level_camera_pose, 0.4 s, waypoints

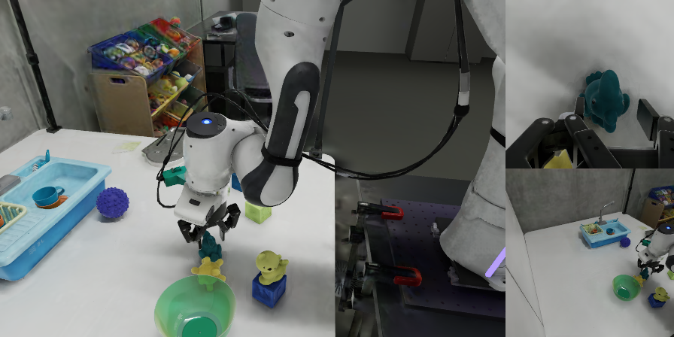R -101 590 601, -7 98 20, 91 -2 42, 55. Camera 646, 0 54 84, 100 0 0
R475648400493598520591498542055

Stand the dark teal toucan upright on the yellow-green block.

R474648400492598520591499541015
